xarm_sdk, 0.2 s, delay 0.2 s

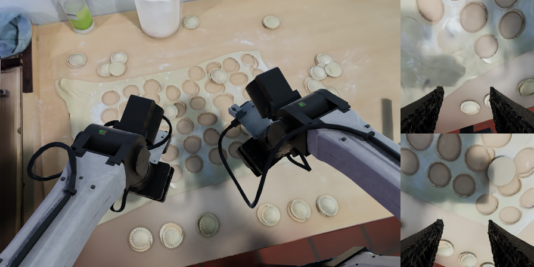R 275 -143 70, 13 10 -99, 45 -89 -3, 63. L 260 98 77, 6 -3 -100, -46 -89 0, 63. Camera 94 23 696, 37 -8 -92, -21 -98 0
right.set_servo_cartesian([274.8, -143.1, 70.1, -178.5, -9.3, 26.6])
right.set_gripper_position(570)
left.set_servo_cartesian([260.3, 98.1, 76.7, -180.0, -3.8, -27.7])
left.set_gripper_position(570)

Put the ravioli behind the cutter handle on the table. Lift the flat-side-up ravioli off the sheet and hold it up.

right.set_servo_cartesian([368.5, -157.3, 47.1, -179.8, -5.0, 11.1])
right.set_gripper_position(572)
left.set_servo_cartesian([399.4, 46.2, 63.8, -179.9, -10.8, -25.3])
left.set_gripper_position(566)
